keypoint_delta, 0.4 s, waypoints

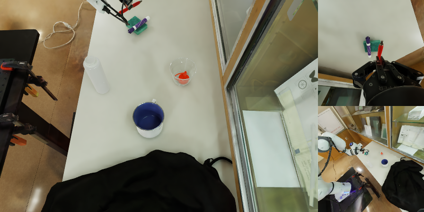R -128 589 752, 30 91 30, -66 -3 75, 10. Camera 697, -1 89 45, 100 1 0

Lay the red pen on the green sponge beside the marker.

R510567508498497511509498494
